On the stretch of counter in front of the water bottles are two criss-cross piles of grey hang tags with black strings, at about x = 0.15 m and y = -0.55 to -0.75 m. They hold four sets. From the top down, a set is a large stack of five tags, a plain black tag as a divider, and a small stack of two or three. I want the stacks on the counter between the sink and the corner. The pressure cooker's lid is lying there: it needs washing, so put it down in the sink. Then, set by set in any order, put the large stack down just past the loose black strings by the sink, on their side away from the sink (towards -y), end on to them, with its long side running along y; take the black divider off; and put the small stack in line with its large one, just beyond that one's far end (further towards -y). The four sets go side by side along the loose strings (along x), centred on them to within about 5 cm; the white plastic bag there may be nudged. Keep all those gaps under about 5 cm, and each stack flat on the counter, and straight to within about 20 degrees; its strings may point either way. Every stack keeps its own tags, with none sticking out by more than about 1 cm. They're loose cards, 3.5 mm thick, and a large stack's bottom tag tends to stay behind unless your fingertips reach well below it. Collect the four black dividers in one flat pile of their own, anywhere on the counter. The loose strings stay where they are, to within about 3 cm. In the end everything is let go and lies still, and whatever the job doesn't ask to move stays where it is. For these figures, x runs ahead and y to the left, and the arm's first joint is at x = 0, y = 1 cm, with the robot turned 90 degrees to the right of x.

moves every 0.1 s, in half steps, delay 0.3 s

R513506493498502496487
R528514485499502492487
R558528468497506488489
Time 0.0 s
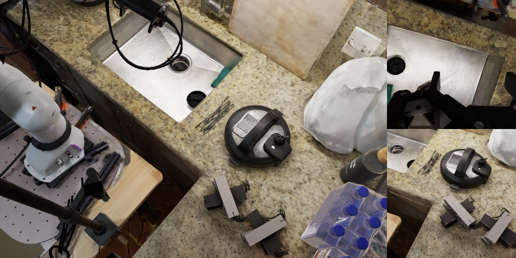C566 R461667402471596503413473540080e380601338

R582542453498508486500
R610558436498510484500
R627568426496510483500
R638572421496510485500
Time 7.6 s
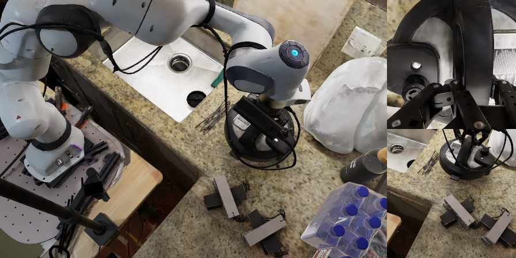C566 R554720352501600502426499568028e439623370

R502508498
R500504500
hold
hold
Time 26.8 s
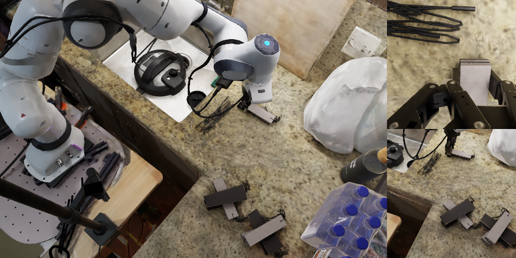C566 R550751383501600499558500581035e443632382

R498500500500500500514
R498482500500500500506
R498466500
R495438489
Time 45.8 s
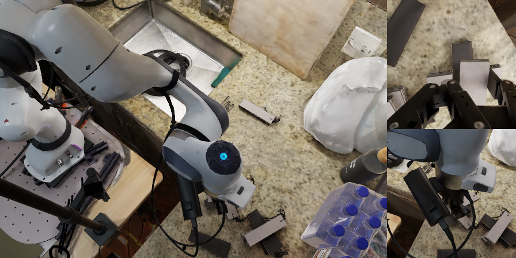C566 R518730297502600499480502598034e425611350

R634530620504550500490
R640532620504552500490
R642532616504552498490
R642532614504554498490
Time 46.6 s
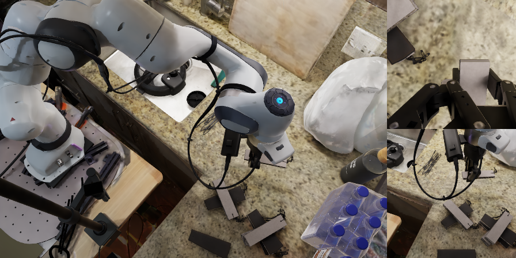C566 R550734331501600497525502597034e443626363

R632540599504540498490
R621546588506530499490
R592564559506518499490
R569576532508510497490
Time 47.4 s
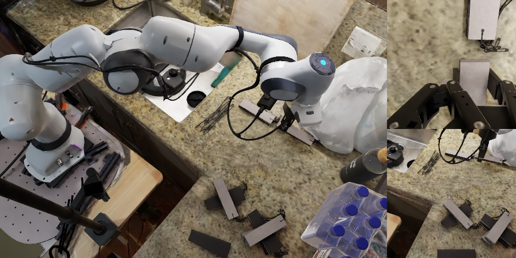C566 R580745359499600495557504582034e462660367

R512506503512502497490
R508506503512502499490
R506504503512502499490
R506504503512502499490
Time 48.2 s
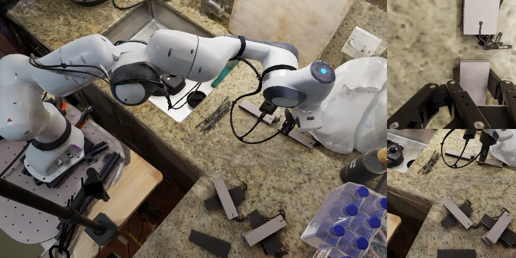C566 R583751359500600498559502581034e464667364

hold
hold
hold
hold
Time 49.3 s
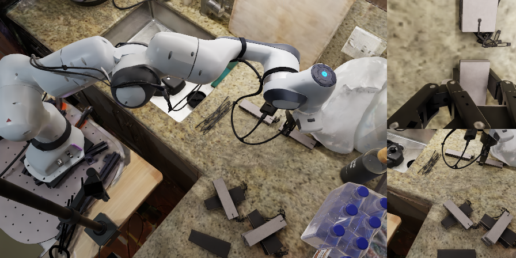C566 R583751359501600499559500581034e464668363

R498482500500500500506
R500462498
R495434489
R490406479
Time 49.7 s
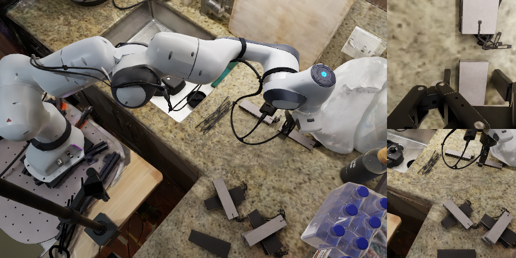C566 R583751359500600499558500581055e464668363

R474404443500492500500
R456416411500484502500
R434438372500470504525
R420454350500456504526
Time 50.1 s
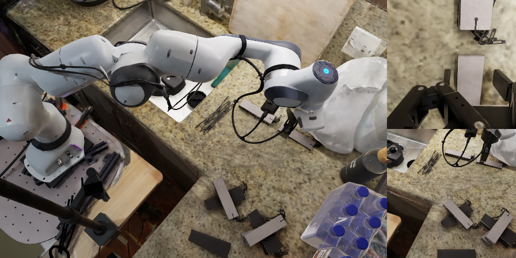C566 R584748359501600500558500581055e464667363

R415462338500448502523
R410464337500444500515
R409464343500442500507
R410462349498440500500
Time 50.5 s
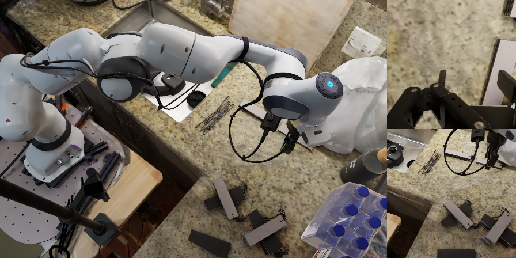C566 R578738340501600500543500590069e461654360

R412462353498438498500
R416462354498438498500
R418464354500438498500
R422464354500438498500
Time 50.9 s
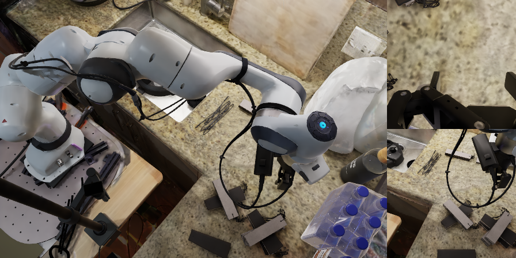C566 R567735314500600501515500599080e457644353

R429464359498442496500
R434464366498444496500
R444466387496452496500
R452468404496458498500
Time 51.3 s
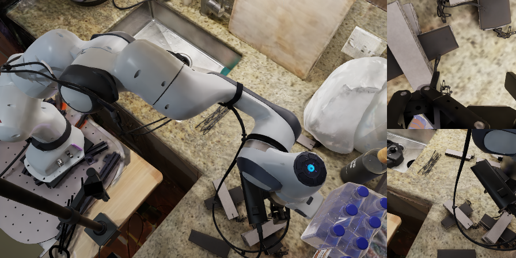C566 R555733291499600502484498599080e453638344

R465472434496468498500
R475476453496476498500
R485478474496484500500
R491478487496490500500
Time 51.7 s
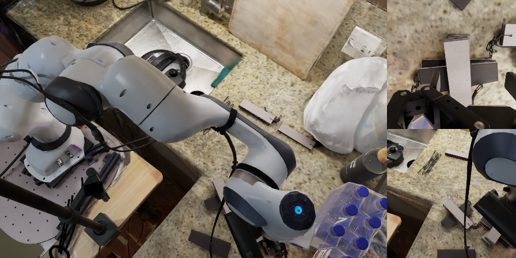C566 R547730272500600502461498592080e450637336

R495478493496494500500
R496478496
R495478493
R495476491
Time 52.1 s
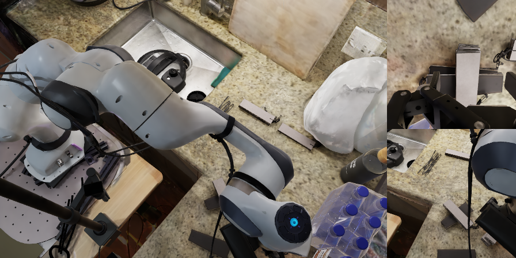C566 R545730269500600502454498589080e449636334

R495480491
R494486495
R496494498
R496502502
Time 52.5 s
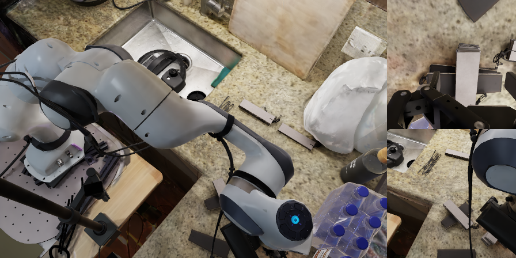C566 R545728268500600501453499588080e449636334

R498506502
R500506502
hold
hold
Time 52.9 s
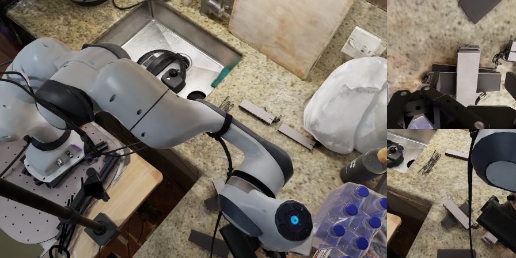C566 R544727268500600501453499588080e448634334

hold
hold
hold
hold
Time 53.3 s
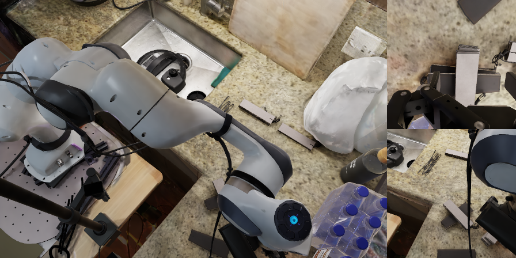C566 R544727268500600501453499588080e448634334

R500516500496500500500
R500532498494500501500
R500556500492500503500
R500574498492500503500
R502574496494500503500
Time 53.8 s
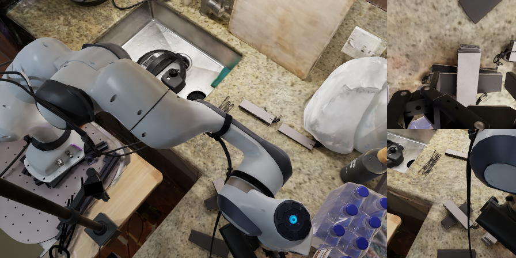C566 R545728268501600500453500588080e448634334

R503566494494500503500
R505542492
R505522491
R505510492
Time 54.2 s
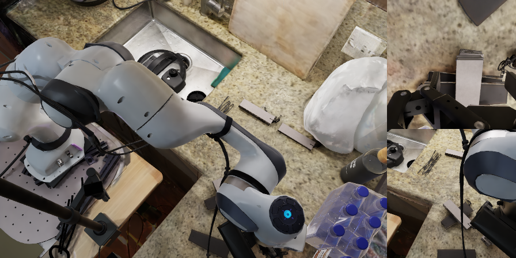C566 R544736269500600497453502588080e449636335

R505504492
R505504492
R505506492
R505504492498500500460
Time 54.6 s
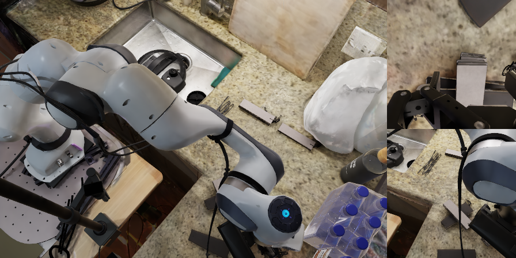C566 R544740268499600496453503588080e450637335

R505504492500500500460
R505504492500500500460
R505504494500500500460
R505502494500500500460
R504500496500500500460
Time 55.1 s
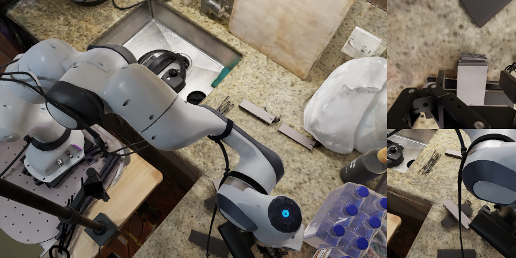C566 R544740268499600496453503588065e451638335

R502498500500500500460
R500498502502500500465
R500480502502500500466
R500462502502502500466
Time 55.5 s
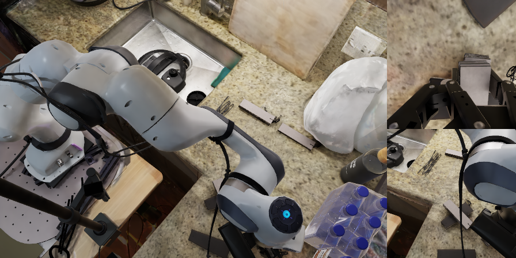C566 R545741267499600495453504588035e451638335

R498450504502502500466
R493446507
R491458511
R487470513
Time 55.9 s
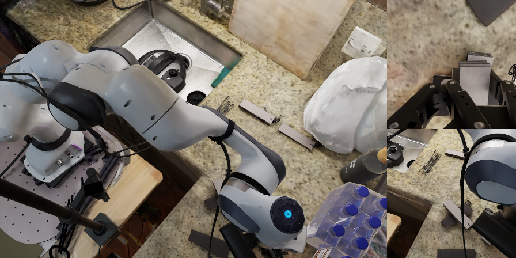C566 R546739266500600494453505588035e451638335

R486480515
R484486514
R484488514
R485488512
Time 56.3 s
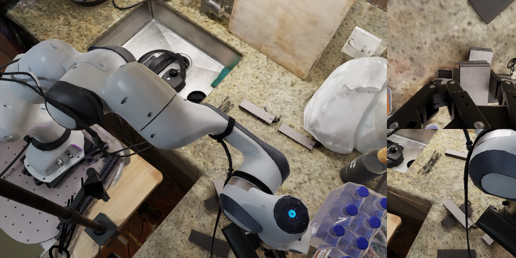C566 R547734266501600494453505588035e450638335

R487488513
R489490509
R489496507
R492500503
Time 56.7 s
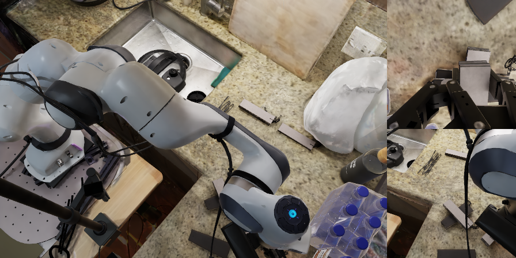C566 R546734266500600495454504588035e450637335

R494504501
R498504500
hold
hold
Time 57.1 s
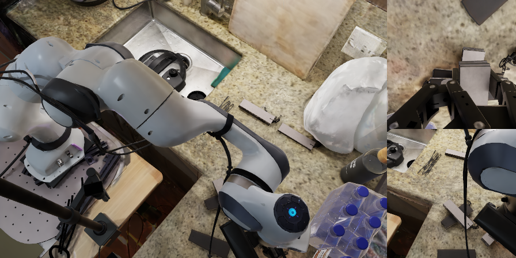C566 R545732267499600496454503589035e449636335

R504500498
R504498498
R504498498
R504500496
R502500496
R502500496
R502502496
R502502498
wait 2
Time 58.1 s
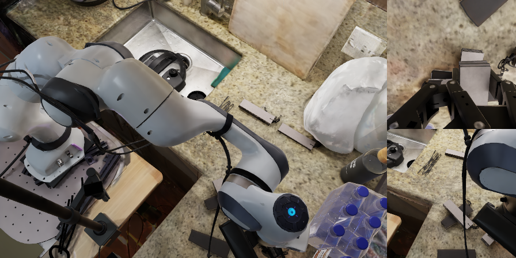C566 R544732268499600496454503589035e449635335

hold
R500504516500504500490
R498504532502510500490
R496506570502522498490
R495506600502530498490
R489506638502542498490
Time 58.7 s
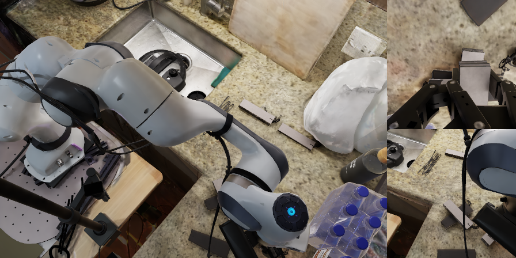C566 R545733268499600496455504589035e449635336

R484504661502550496490
R481504673504556496490
R476506676504558496490
R475506674504560496490
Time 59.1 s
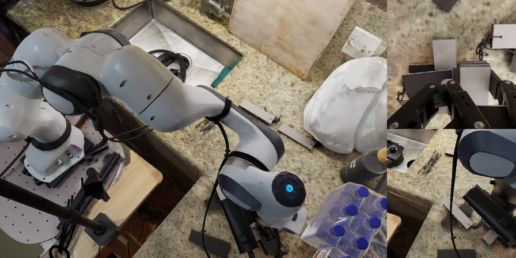C566 R546735282499600496470504595035e448632343

R473506670507560495490
R475506668507562495490
R477504667507562495490
R479504667507562495490
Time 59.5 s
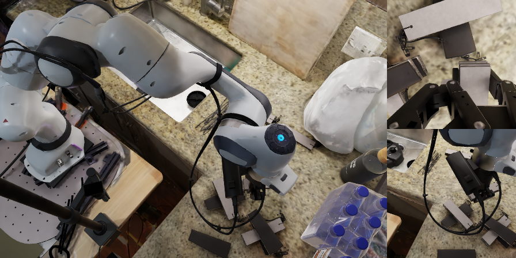C566 R544737310499600496498504600035e444626355

R483504667507562495490
R486504663506560497490
R486504659506560497490
R491512638506548497490
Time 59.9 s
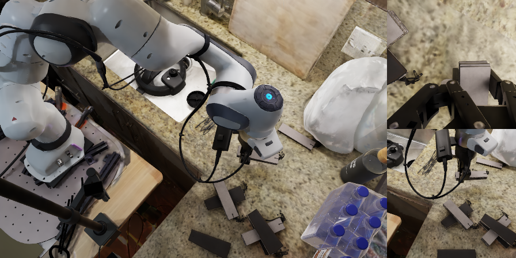C566 R542739336499600496528504596035e439622365

R493518618506534497490
R495536578506522499490
R501552544504514498490
R506556519504508498490
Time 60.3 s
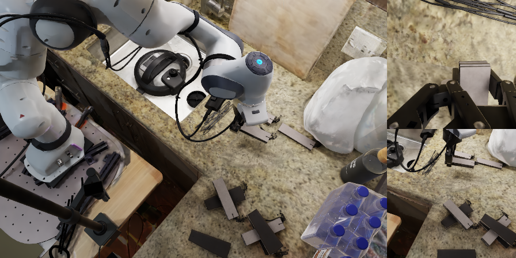C566 R540741361500600497552502585035e435621374

R511552505504506498490
R512536503
R514520504
R513510506
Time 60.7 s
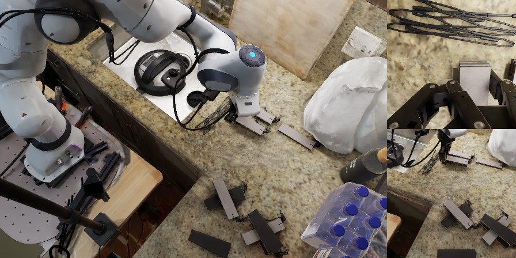C566 R538747369500600498558502582035e435622377

R513504506
R513504508
R513504506
R512502503
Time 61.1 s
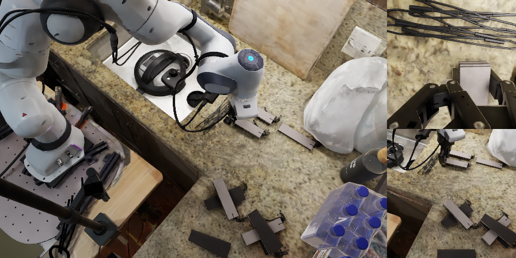C566 R538750368500600498559502581035e436624378

R512502501
R508502501
R504502500
hold
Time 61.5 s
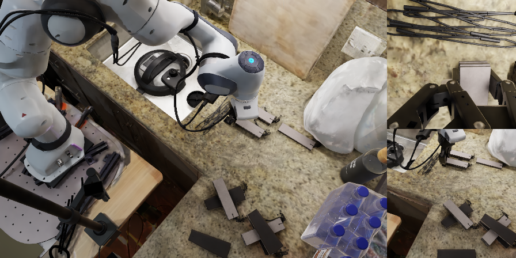C566 R539750369501600500559500580035e437624378

hold
R496502500
R496502500
R496502500
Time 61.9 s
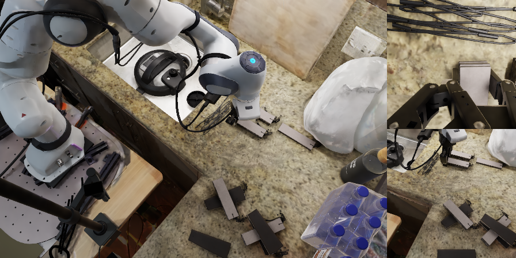C566 R540751369501600500559499581035e437625378

R496502500
R496500500
R496500500
R496500500
R496500500500500502520
R496500500500500502520
R498500500500500500520
R500498500498500500514
R502480500498500498506
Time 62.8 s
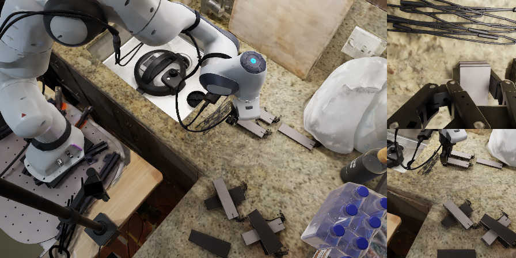C566 R540751369501600500559499581035e438625378

R502462500
R503434490
R500410478
R502414442498502500500
